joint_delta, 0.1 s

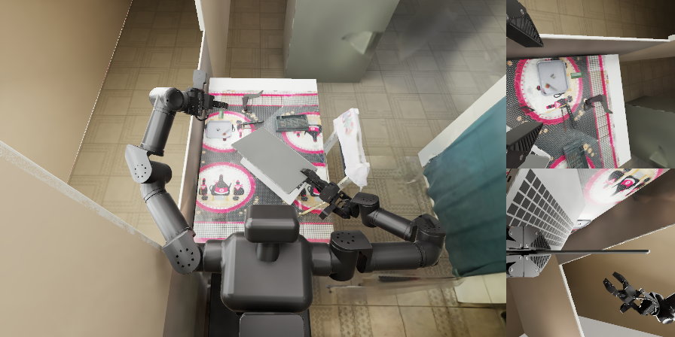R joints -54 -89 96 -117 17 -18 -33, 416 -189 195, 69 73 -2, 23 -20 95, 5. L joints -106 36 -72 -55 118 76 40, 673 232 346, 56 -10 -83, -17 -99 0, 108. Camera -130 46 1295, 45 0 -89, 1 -100 1

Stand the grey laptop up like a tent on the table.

R506470506403575605497495
